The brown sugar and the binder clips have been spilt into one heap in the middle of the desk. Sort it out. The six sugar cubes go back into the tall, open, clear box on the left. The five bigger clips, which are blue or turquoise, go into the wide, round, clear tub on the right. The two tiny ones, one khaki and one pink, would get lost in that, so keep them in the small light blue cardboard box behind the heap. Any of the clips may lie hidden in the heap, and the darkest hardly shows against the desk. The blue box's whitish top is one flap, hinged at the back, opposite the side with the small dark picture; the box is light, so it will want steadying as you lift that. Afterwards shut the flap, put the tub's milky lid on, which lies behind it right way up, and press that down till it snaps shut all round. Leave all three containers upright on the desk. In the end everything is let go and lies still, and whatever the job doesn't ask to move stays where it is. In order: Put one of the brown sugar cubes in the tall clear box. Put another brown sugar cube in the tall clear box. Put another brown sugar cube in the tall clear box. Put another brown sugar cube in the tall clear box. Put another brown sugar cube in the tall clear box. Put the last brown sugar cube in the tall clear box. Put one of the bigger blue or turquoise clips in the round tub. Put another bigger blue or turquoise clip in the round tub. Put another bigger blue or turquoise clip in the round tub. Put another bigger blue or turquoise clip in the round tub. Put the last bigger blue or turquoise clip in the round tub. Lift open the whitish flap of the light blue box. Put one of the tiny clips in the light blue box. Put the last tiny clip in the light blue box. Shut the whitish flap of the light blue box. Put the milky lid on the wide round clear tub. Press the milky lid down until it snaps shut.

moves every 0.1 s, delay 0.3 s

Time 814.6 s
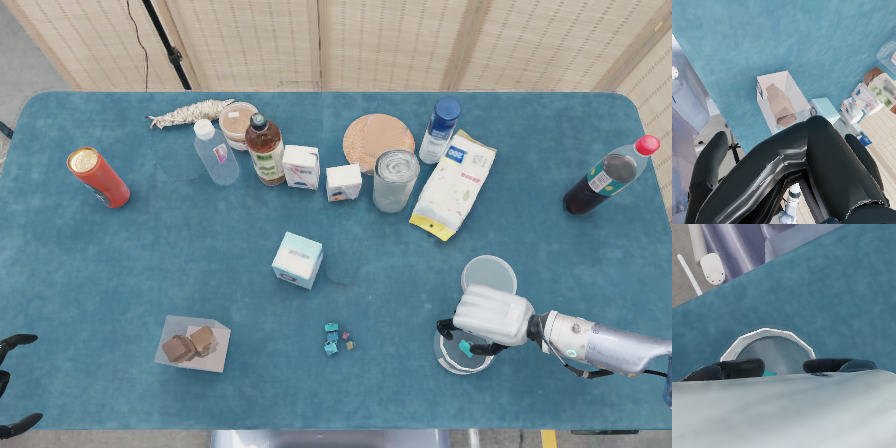C569 R549690272477588458411498545032e591595237 L396660255555576535499459591097e417626145

R467501505507489498505
R470500504505491499500
R472502504506491499500
R468505505507489498500
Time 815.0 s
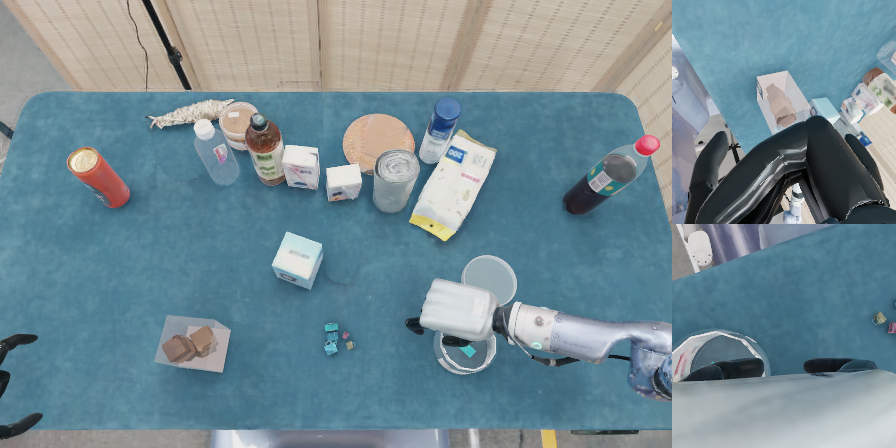C569 R536690274485592464405496531033e586593241 L396660255555576535499459591097e417626145

R470504504506491499500
R472506505506491499505
R470509505507489498505
R472507504507490499500
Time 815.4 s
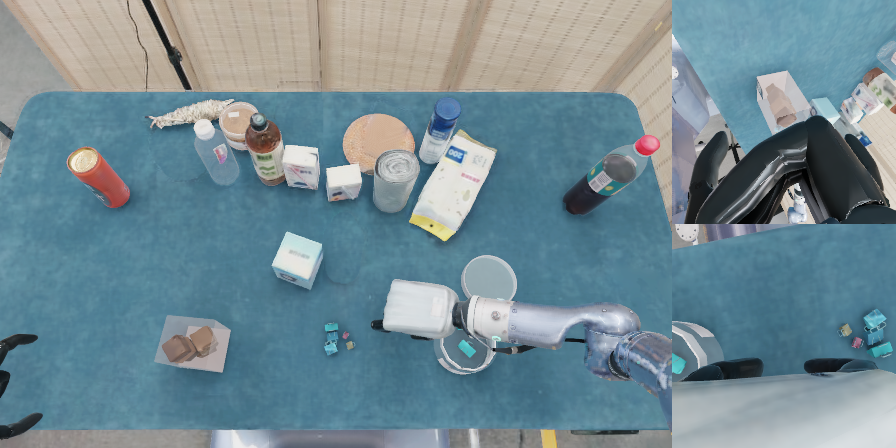C569 R524691276491595471402496517033e579594245 L396660255555576535499459591097e417626145

R473509504506491499500
R472511505506491498500
R472510504506491499500
R485506502504495500500
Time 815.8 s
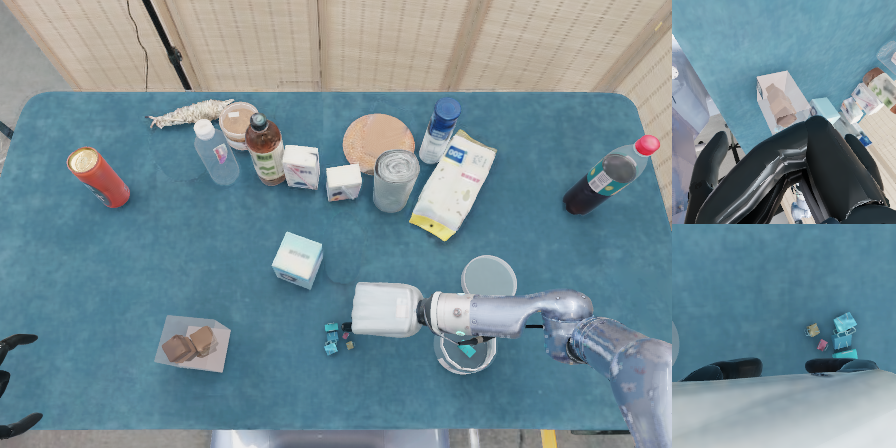C569 R513695278496598479400497503035e572598248 L396660255555576535499459591097e417626145

R488504501503496500500
R487505502503495499500
R486505502503495499500
R489504501502496500500
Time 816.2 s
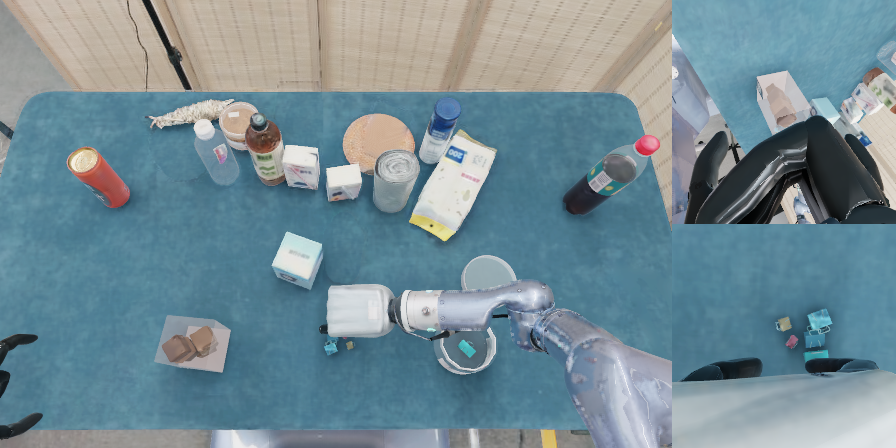C569 R505698280499599485400498495035e566602249 L396660255555576535499459591097e417626145

R491503500502497500500
R493503500502497499500
R493503501502497499500
R493503501
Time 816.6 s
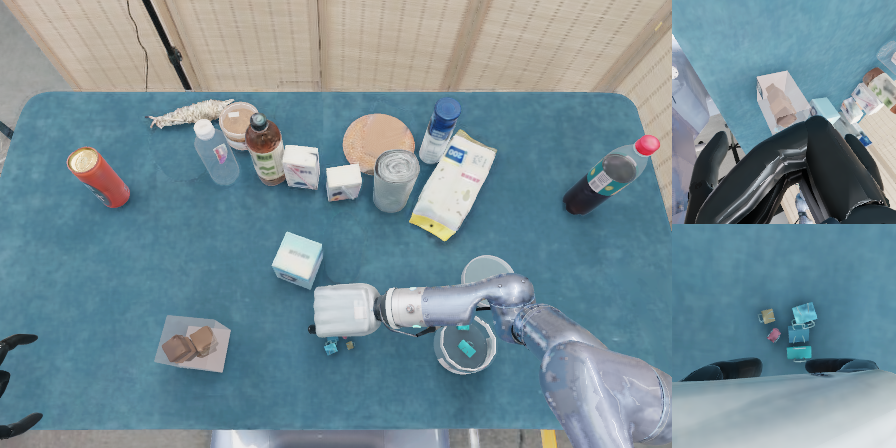C569 R500699281500599489401499489035e562604250 L396660255555576535499459591097e417626145

R494503499501498500500
R496503499
R498501499
hold
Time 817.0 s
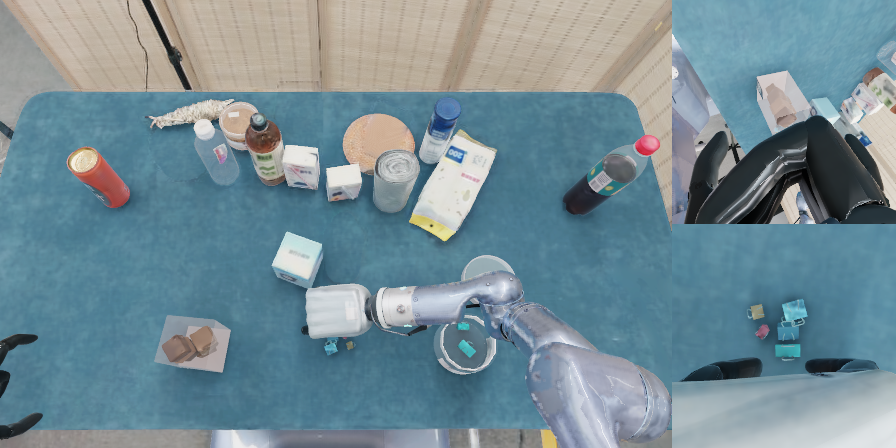C569 R498700281501600491401500486035e560606250 L396660255555576535499459591097e417626145

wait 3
R500507500500499500505
R500513500500499500505
R501515497
R500512497
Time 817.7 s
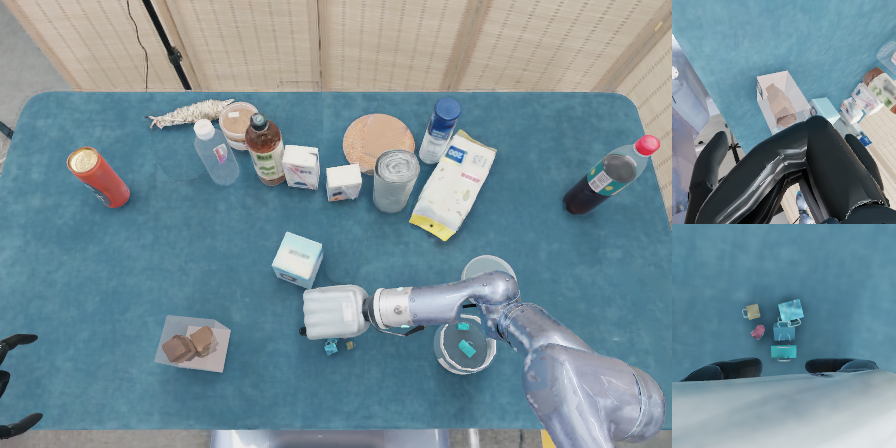C569 R497701282501600492401500485036e559608249 L396660255555576535499459591097e417626145

R500509498
R501508499
R501508499
R501508499
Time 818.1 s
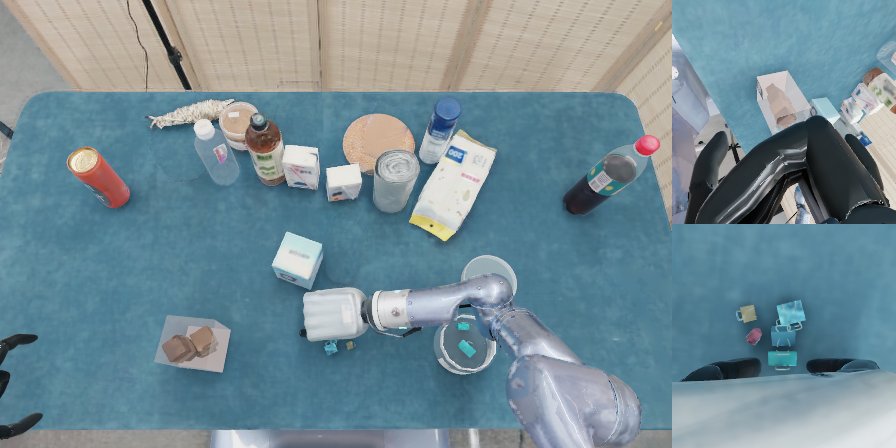C569 R497706281501600492401500484037e557613248 L396660255555576535499459591097e417626145

R501507499
R501505499500499500485
R500504498500499500485
R500503498500500500468
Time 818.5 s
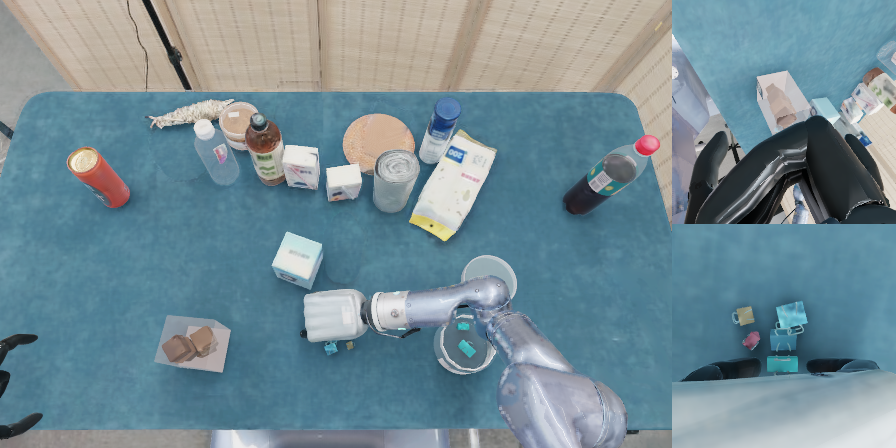C569 R497708281501600492401500484037e556617246 L396660255555576535499459591097e417626145

R501502499499501500475
R501501500499501500482
R501501500500500500482
R501501499500500500482
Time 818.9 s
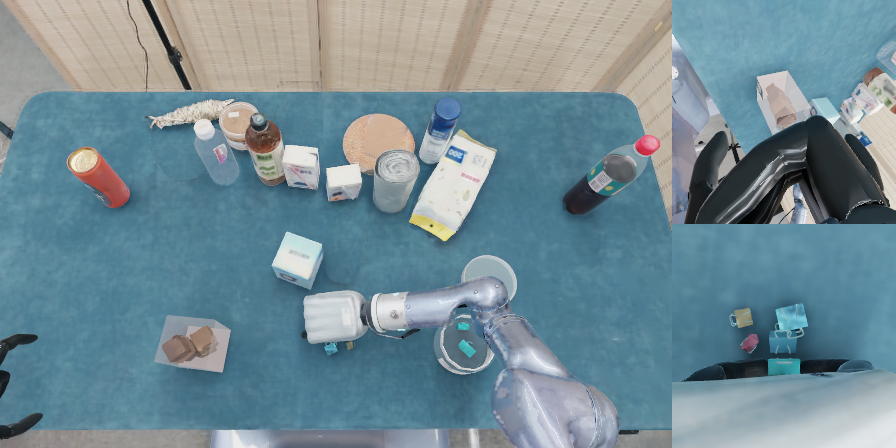C569 R497709281501600492401500484022e556619245 L396660255555576535499459591097e417626145

hold
hold
hold
hold
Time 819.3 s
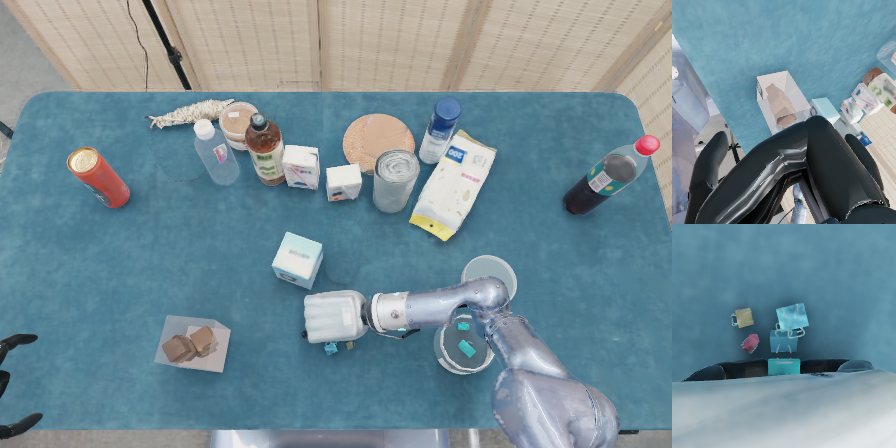C569 R497709281501600492401499484022e556619245 L396660255555576535499459591097e417626145

R507486499500502499490
R514471498500503499490
R522470502500506501490
R529481500500507501490
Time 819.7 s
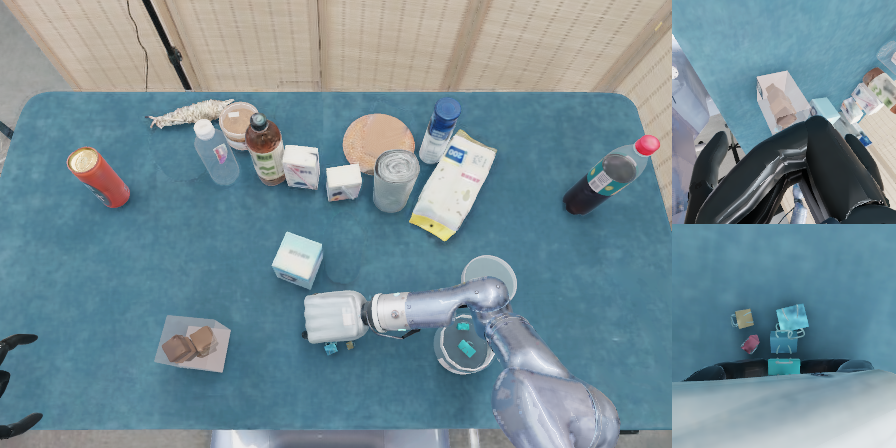C569 R499708279502600492401501484022e559615246 L396660255555576535499459591097e417626145

R534487497500508500490
R520490499500505501490
R520490499500505501490
R527487497500506501490
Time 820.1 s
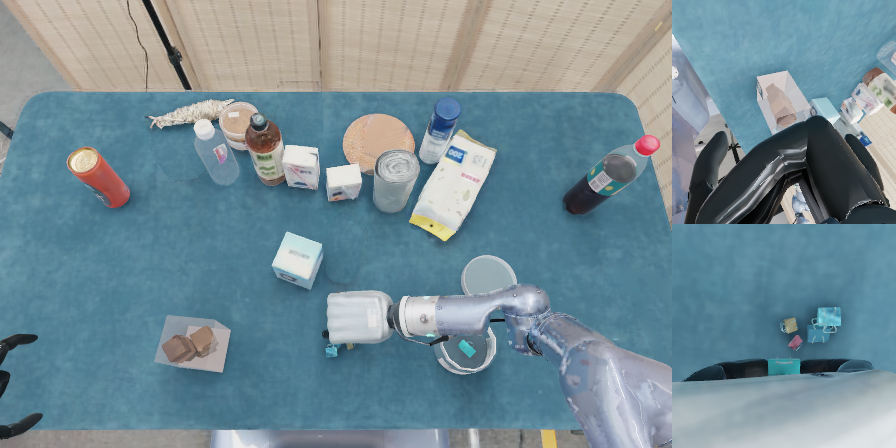C569 R510699279501600492400501493022e569602248 L396660255555576535499459591097e417626145

R533486499500508500490
R521491500500506500490
R522492499500505500490
R528490497500506501490
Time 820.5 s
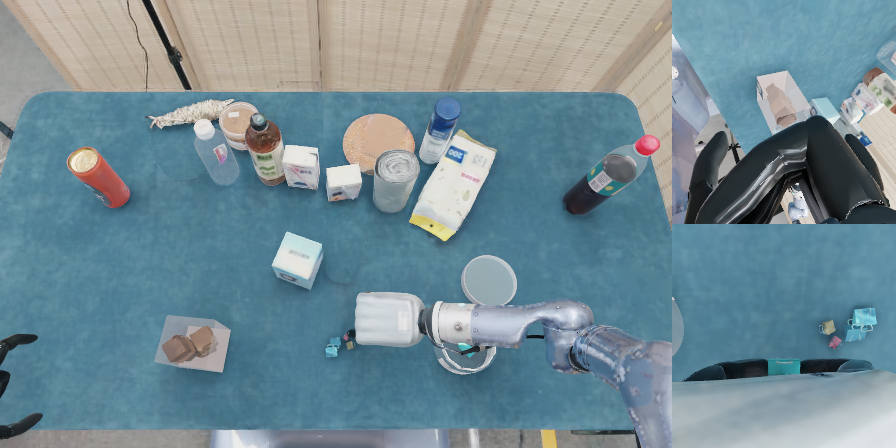C569 R521695278500600492400500501022e577596246 L396660255555576535499459591097e417626145

R534488497500508501490
R521492498500505500490
R522495499501505500490
R529496498501506501490
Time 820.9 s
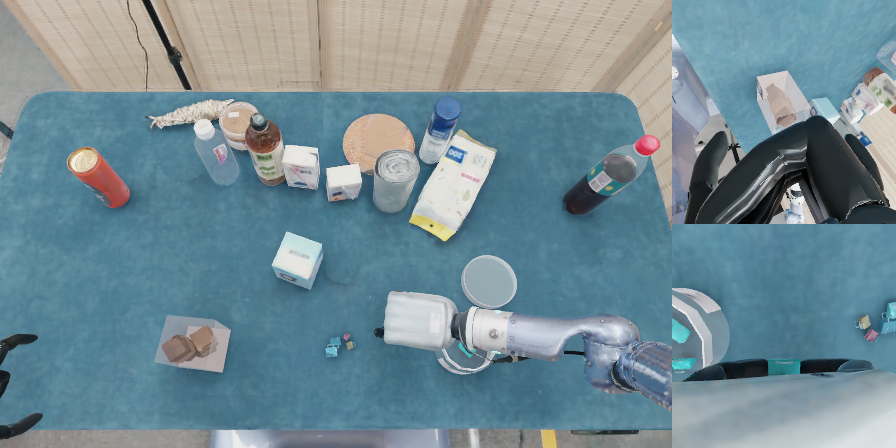C569 R532692276499600491400500510022e585592242 L396660255555576535499459591097e417626145

R534497497500507500490
R522497498500505500490
R518498499500504501490
R517499499501504501490
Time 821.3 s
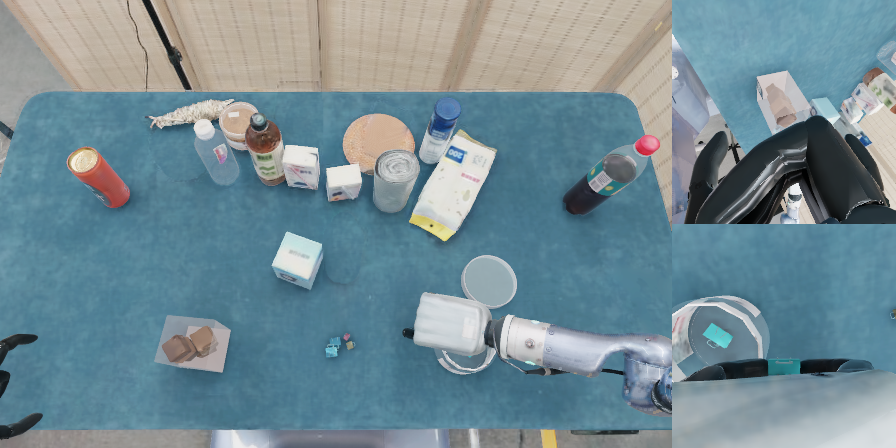C569 R544691275499600491402501518022e590590238 L396660255555576535499459591097e417626145

R518500499501504500490
R513499499
R511499501500502500490
R508499500
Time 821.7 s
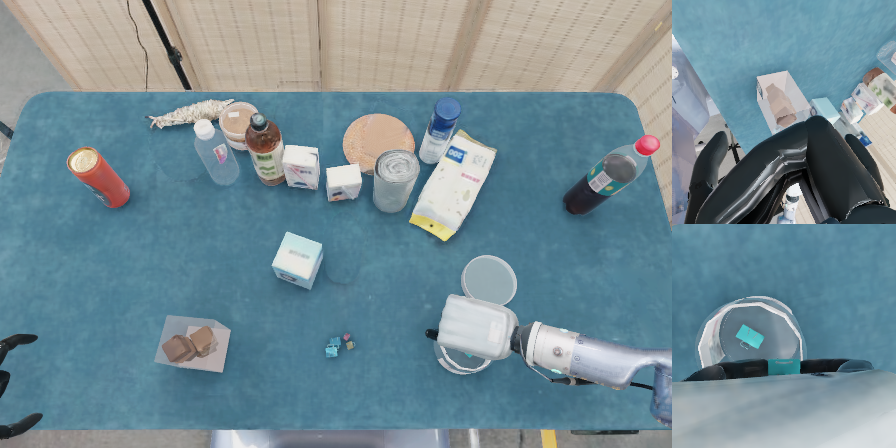C569 R551691274498600491403500523022e594590235 L396660255555576535499459591097e417626145

R507499500501502501490
R507499500
R506499501
R505499501500501500490
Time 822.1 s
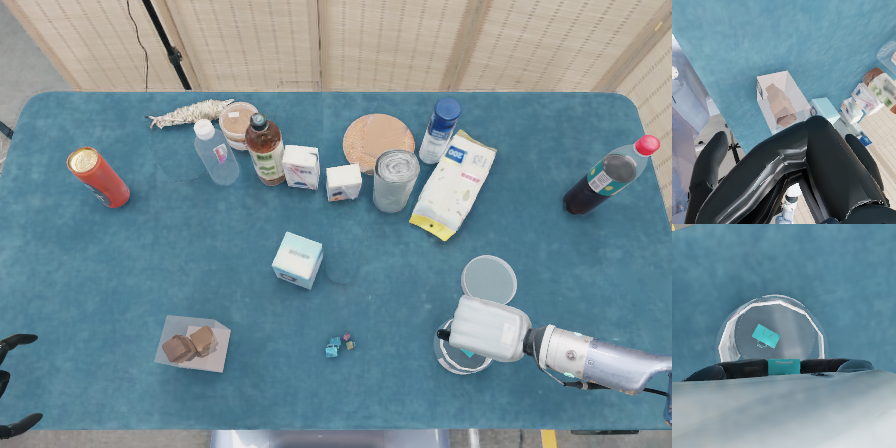C569 R555692273498600491403501526022e595591234 L396660255555576535499459591097e417626145

R504499500
R502498501
hold
hold
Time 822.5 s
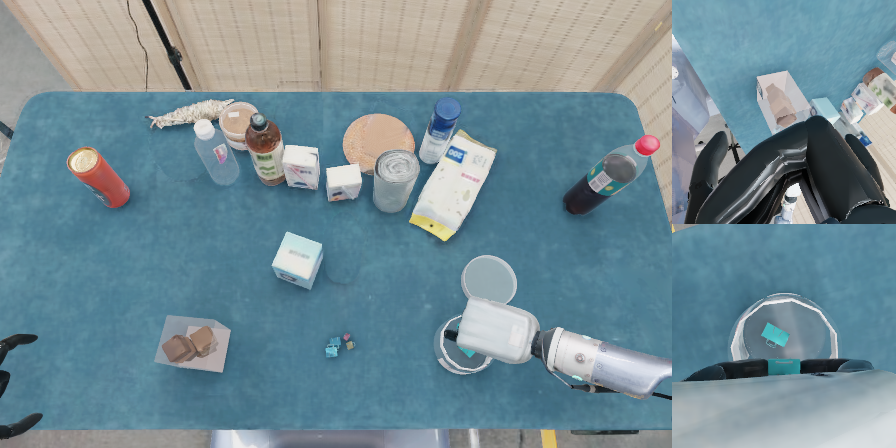C569 R557692273498600491404501527022e596592233 L396660255555576535499459591097e417626145

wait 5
R499506500
R499512500
R500516499
R500515500
R499509500500501501514
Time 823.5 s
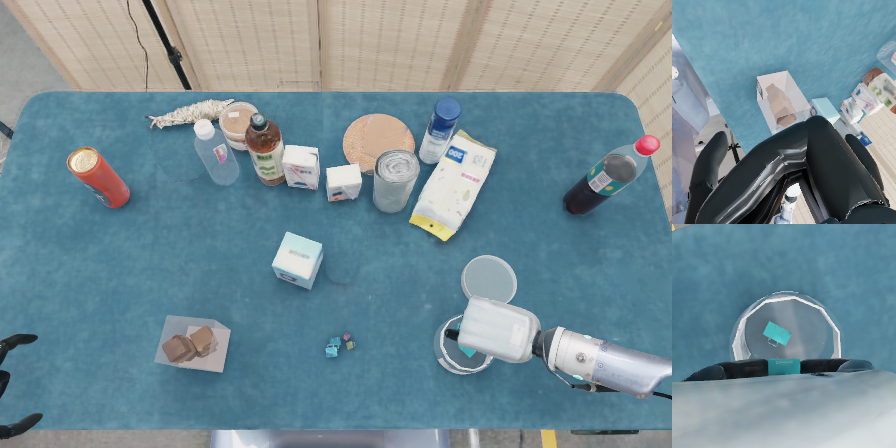C569 R557694273498600491404501527022e596593233 L396660255555576535499459591097e417626145

R499502500500501501514
R499500501501500501510
hold
hold
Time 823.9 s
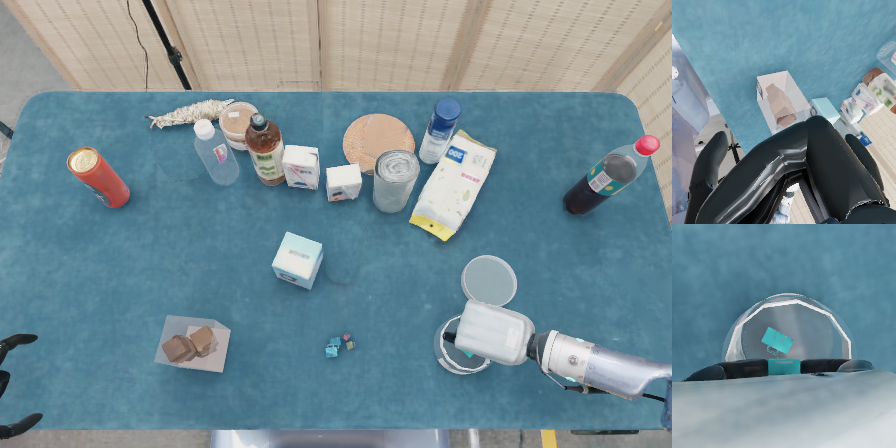C569 R558698273498600491404500528025e596597233 L396660255555576535499459591097e417626145

hold
R487486500
R475472501
R468478505500499500506
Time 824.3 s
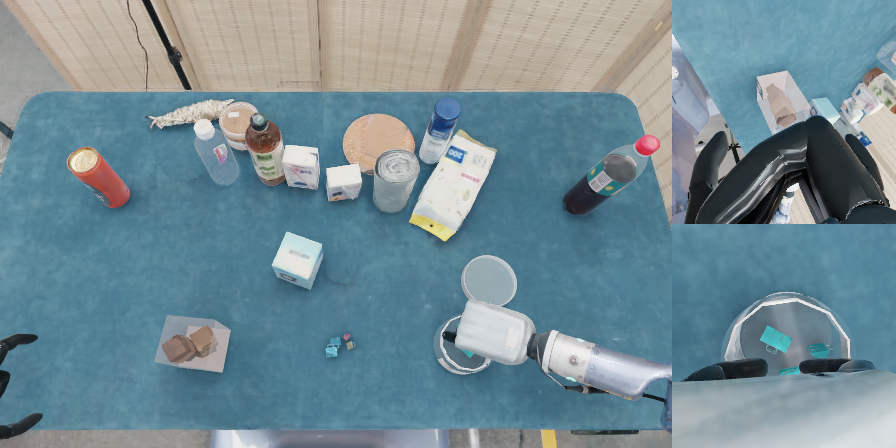C569 R558697274497600492404500527026e596596233 L396660255555576535499459591097e417626145

R467493504500499499506
R465499502500499499505
R478499503
R478502503500499500505
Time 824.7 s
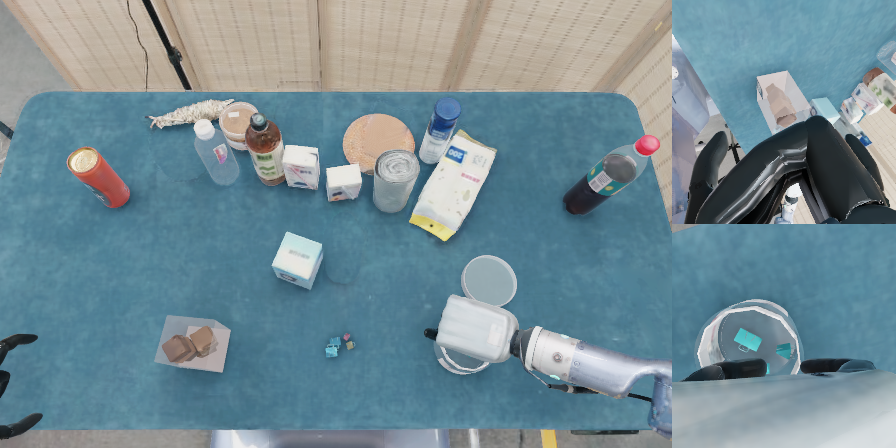C569 R545690274498600492403500526029e594589235 L396660255555576535499459591097e417626145

R470505502500499500505
R462504501
R477503501
R478507502499499500500
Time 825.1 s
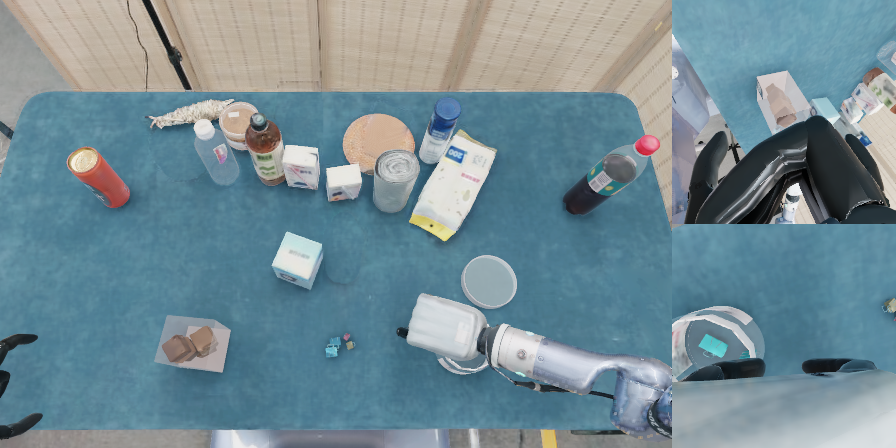C569 R534691274498600492403500525031e591589238 L396660255555576535499459591097e417626145

R472511503
R467511502500498500500
R478508501
R482507502500500500505
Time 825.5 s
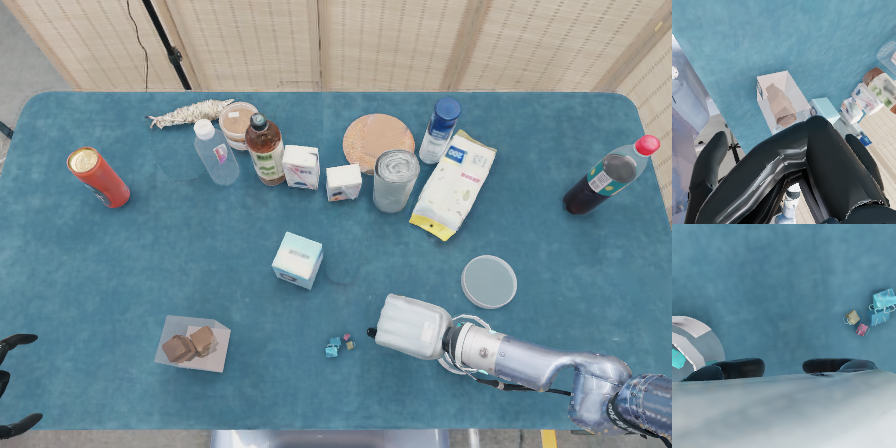C569 R523694275498600492403500523031e587592241 L396660255555576535499459591097e417626145

R483508503501500500505
R483507501
R488505501
R490504502
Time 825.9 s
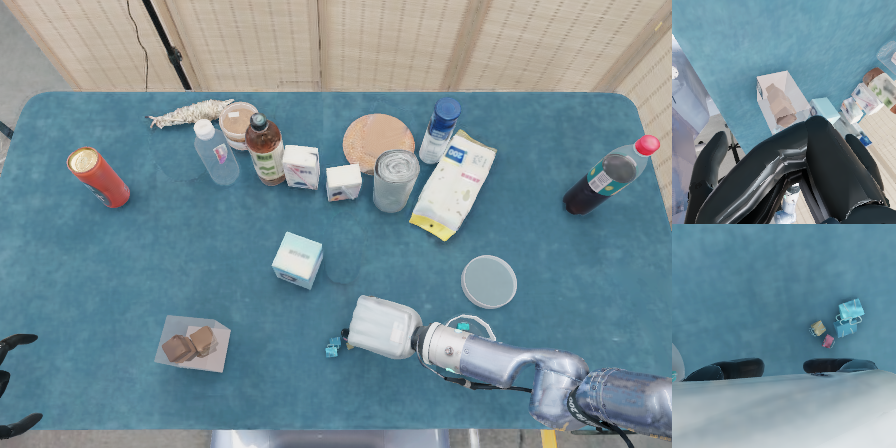C569 R514697275498600492402500522033e583597243 L396660255555576535499459591097e417626145

R492503502
R493503501500499500500
R493503501
R493503501
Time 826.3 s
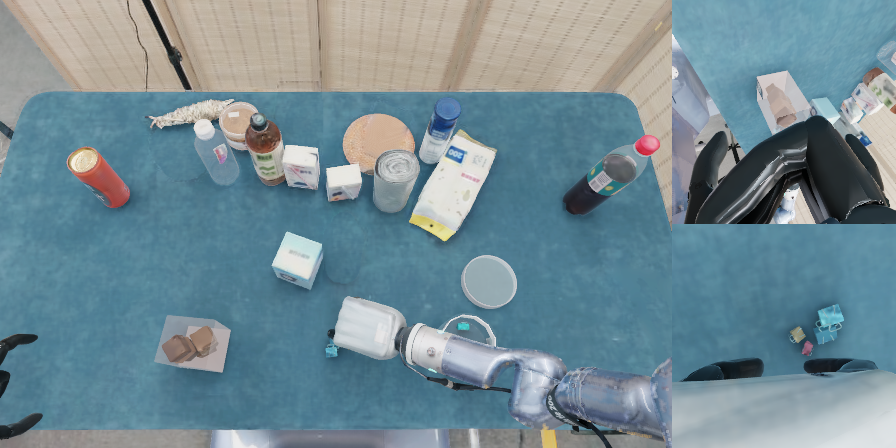C569 R509699275498600492402500522033e581600244 L396660255555576535499459591097e417626145

R493503501
R495502502
R498501501
hold
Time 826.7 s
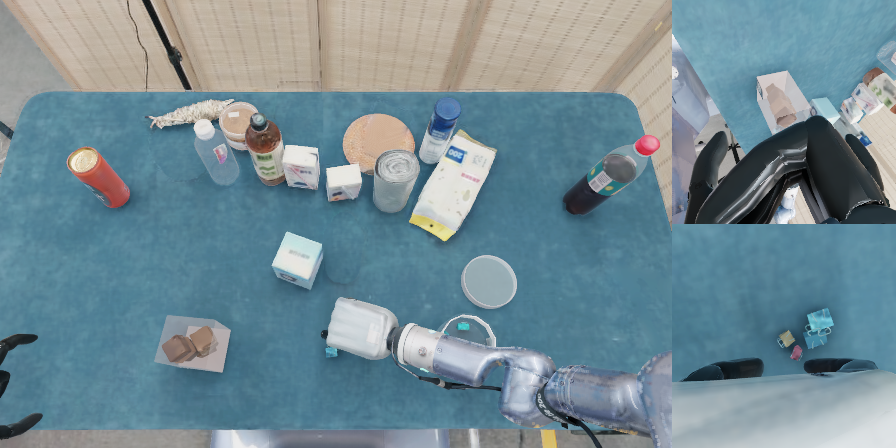C569 R507700275498600492402500521033e579601245 L396660255555576535499459591097e417626145

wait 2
R491505495
R484510490
R483511486
R489507492
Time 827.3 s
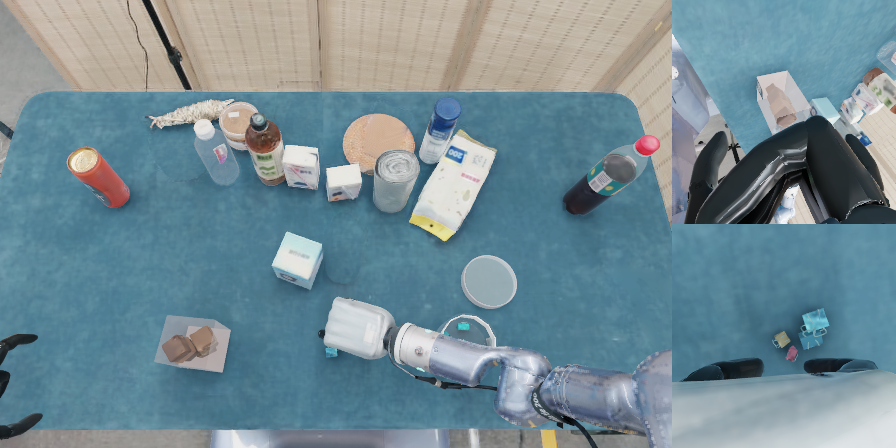C569 R505701276499600493402500521033e578603245 L396660255555576535499459591097e417626145

R492507494
R494508495
R495509496
R496507498
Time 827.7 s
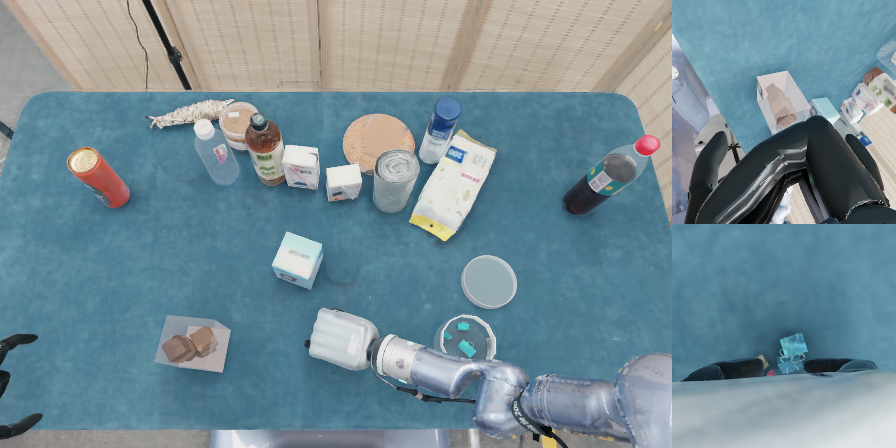C569 R499705272498600493402500521033e577607244 L396660255555576535499459591097e417626145

R497506497
R498504498
R499505499499501500486
R500506500500501500486
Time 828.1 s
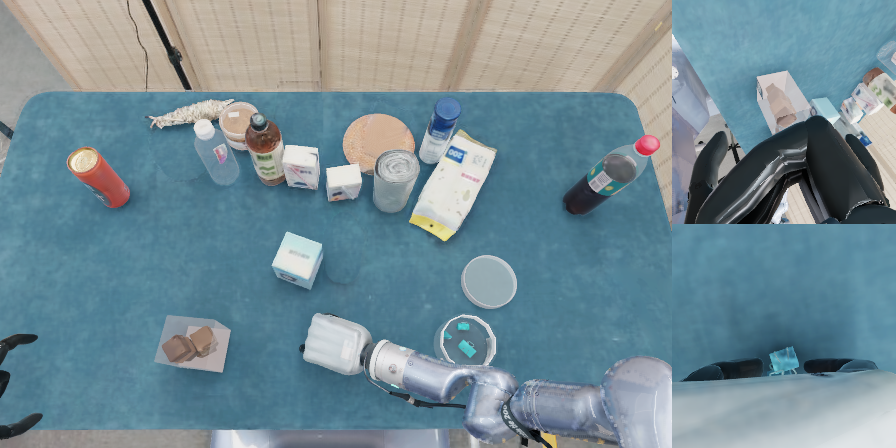C569 R497708270498600492402500521033e576610244 L396660255555576535499459591097e417626145

R501506500500500500494
R501503500500500500478
R501502500500500499477
R501502499499500499483
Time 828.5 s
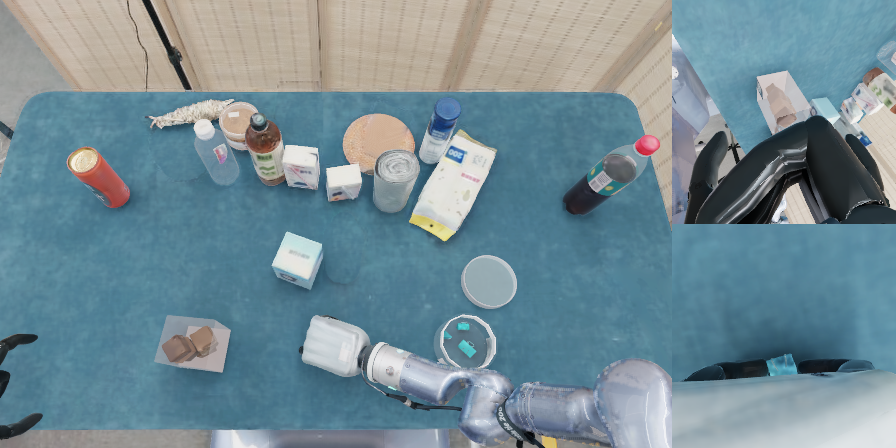C569 R497709270497600492402499522024e575612243 L396660255555576535499459591097e417626145

R501502499499500500483
R501502499500500500483
R502501499
R502501499
